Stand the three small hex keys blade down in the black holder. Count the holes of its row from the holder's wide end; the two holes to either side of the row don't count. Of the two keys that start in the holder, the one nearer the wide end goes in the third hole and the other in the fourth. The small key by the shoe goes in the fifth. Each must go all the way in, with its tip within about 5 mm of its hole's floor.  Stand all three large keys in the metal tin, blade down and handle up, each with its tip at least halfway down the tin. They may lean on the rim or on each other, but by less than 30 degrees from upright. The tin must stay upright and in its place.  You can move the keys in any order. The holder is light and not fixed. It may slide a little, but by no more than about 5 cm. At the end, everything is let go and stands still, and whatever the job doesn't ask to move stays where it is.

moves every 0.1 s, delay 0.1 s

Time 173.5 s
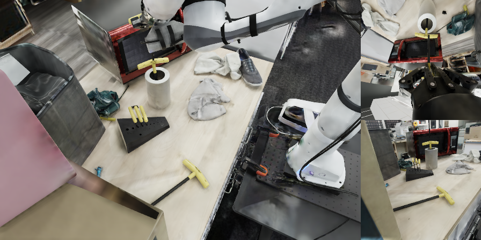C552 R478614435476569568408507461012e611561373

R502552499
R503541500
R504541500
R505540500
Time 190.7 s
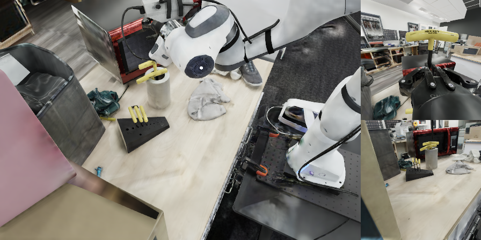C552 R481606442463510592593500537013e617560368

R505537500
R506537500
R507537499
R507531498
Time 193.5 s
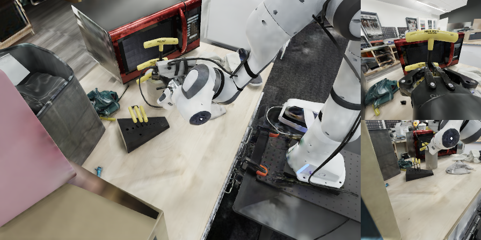C552 R484657443462511592592512537013e596567382

R506497499
R505497499
R503496499
R502496499
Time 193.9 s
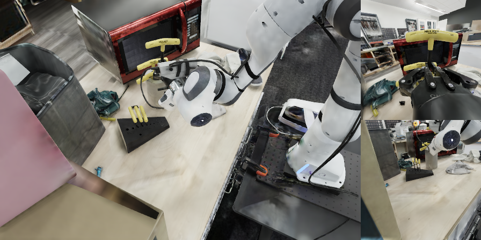C552 R485657443462510592592511537013e596567382

R501496499
R501498499
hold
hold
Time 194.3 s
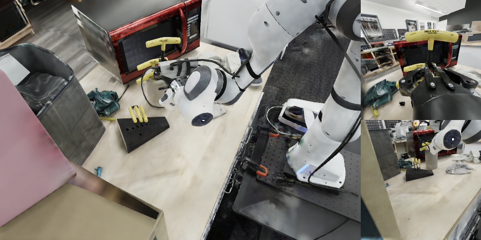C552 R485655442462509592592511537013e597566381

hold
hold
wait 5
R499501501499500500529
R499501501499500500529
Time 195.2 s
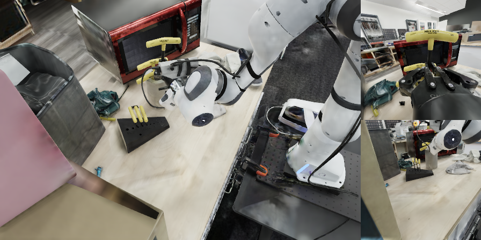C552 R485656442462509592592511537014e597566381

R499501500499500500527
R499502500499500499519
R499503500499500499510
R499503500
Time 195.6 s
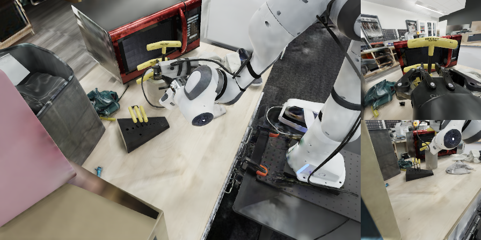C552 R485655442462509592592512537041e597566381

R499503500
R499503500
R499503500
R499503500
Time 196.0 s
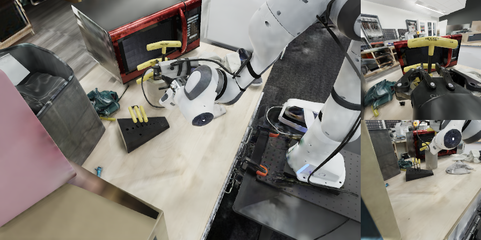C552 R485655442462509592592512537041e597566381

R499502500
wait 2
R505496487
R510491474
R512489471
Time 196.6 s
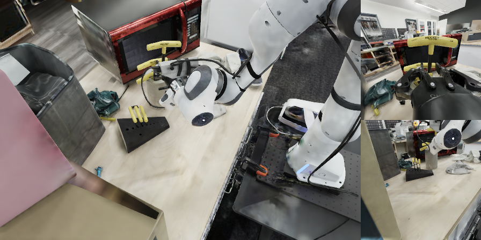C552 R486656441462511592592512536041e598566380

R517483464
R522480464
R524479466503500500500
R521482476504500500500
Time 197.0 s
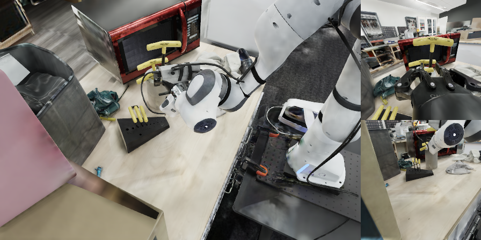C552 R487654430462514591592512537041e601564376

R520483481504500501540
R519486485504501501540
R518487486504501500540
R517488487504501500532
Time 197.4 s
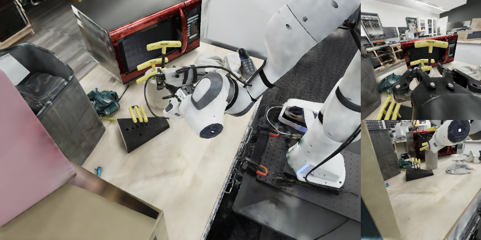C552 R490651425461514591592513537061e605562372

R516488488504501500524
R515488490504501500515
R514488491505501501507
R514488491505501501500
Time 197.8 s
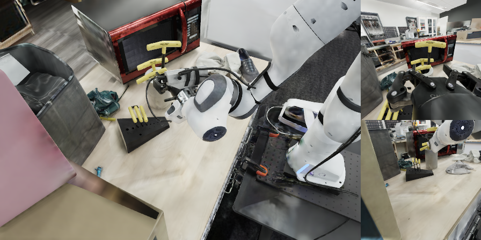C552 R491650421461514591592512537085e607562370

R514489491504501501500
R513490494504501500500
R512490496504501500500
R512491499504501500500
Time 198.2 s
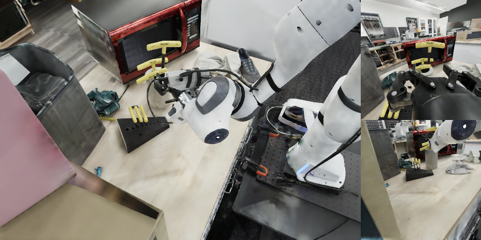C552 R492649419461513591592512537085e608561369

R511493499504501500500
R510493499504501500500
R510494499504501501500
R509494499504501501500
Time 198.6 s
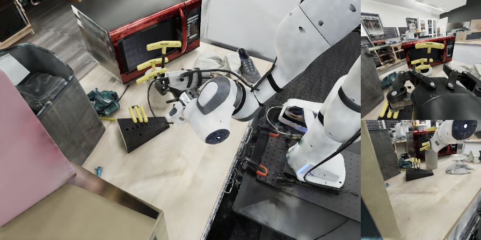C552 R493648419462512591592512537085e609561369

R507495499
R504497500
R501499501
hold
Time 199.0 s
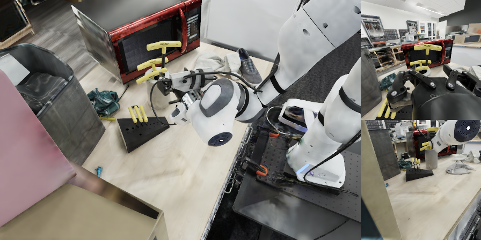C552 R495647419462509592592510537085e610561368

R499501501
R499502501
R499502501
R499502501
R499502501
R499502501
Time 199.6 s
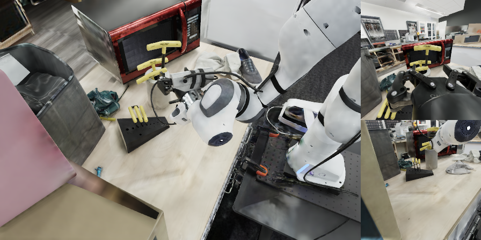C552 R495647419462509592592511537085e610561368

R499502501
R498502500
R498502500
R498502500
R498501500
R498500500
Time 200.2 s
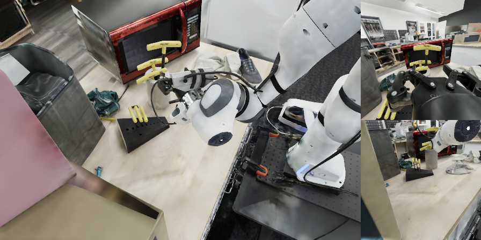C552 R495647419462510592592511537085e610561368

R498500500
R498499500
R498499499
R498499499
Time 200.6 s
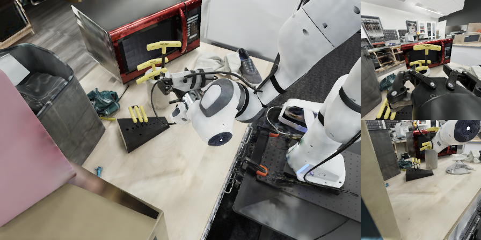C552 R495647419462510592592511537085e610561368

R498499500
R498499500
hold
hold
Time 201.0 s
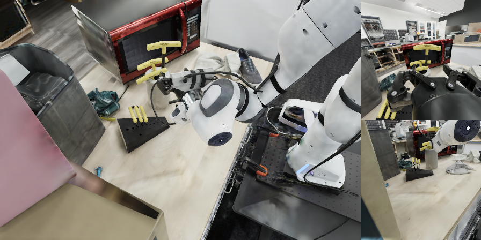C552 R495647419462510592592512537085e610561368

hold
hold
hold
hold
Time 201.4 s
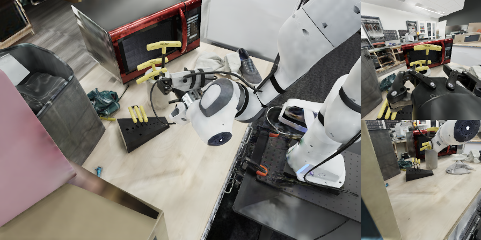C552 R495647419462510592592512537085e610561368

done
